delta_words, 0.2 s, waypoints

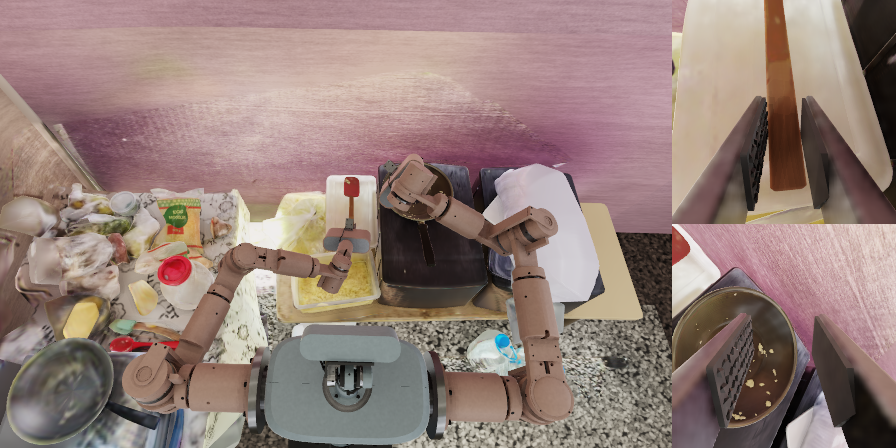R 204 1006 736, 18 64 75, 59 -68 44, 34. L 54 1293 687, 12 69 71, 99 -6 -11, 19. Camera 1506, 0 88 48, 100 0 0

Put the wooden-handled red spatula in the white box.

R right 1 down 5 near 2 tipaway 0 close 1 L left 28 up 34 away 16 tipaway 0 close 19
